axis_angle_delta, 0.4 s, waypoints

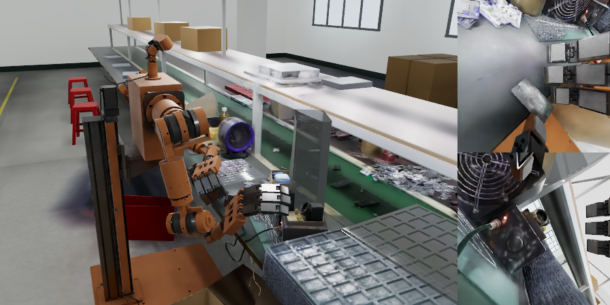R 328 -435 143, 94 -1 -33, 0 100 -2, 114, tips -129 -30 147, -226 -162 111, -205 -195 107, -177 -221 95. L 220 -42 11, 36 0 -93, 31 -94 12, 32, tips -134 60 128, -136 108 124, -101 124 123, -78 149 112. Camera -330 -1656 860, 35 87 -34, 93 -37 0

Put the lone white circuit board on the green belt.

right position: 0.0 0.0 0.0; thumb: 0.0 0.0 0.0; index: 0.1 0.1 0.1; middle: 0.1 0.0 0.1; ring: 0.1 0.0 0.1
left position: 0.3 -0.1 1.4; rotation: -0.35 -0.72 -0.60 0.2; gripper: 3.0; thumb: 0.0 0.0 0.0; index: 0.1 -0.1 0.0; middle: 0.0 0.0 0.0; ring: 0.0 0.0 0.0
